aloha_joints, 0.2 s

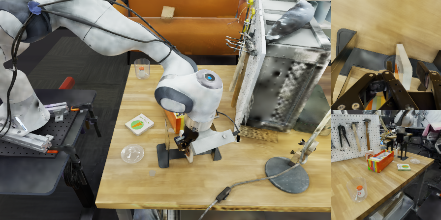R joints -21 47 8 -87 0 128 -130, 670 -144 74, -5 12 -99, -92 -40 0, 43. Camera 595 -657 724, -2 74 -67, 100 3 0
[-0.363, 0.819, 0.147, -1.519, 0.003, 2.236, -2.270, 0.49]

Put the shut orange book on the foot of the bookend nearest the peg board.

[-0.365, 0.811, 0.148, -1.528, 0.004, 2.236, -2.270, 0.57]
